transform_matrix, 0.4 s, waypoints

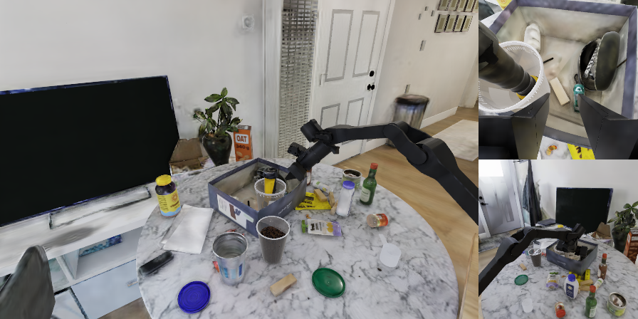R 612 -63 143, 58 28 -76, 31 -94 -11, 34. Camera 164 602 604, 67 -60 -44, -69 -72 -5
matrix: 0.751 0.311 0.582 0.612 0.174 -0.944 0.280 -0.063 0.637 -0.109 -0.763 0.143; gripper: 0.034

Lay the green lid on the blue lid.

matrix: 0.720 0.278 0.636 0.494 0.192 -0.960 0.203 0.039 0.667 -0.024 -0.745 0.145
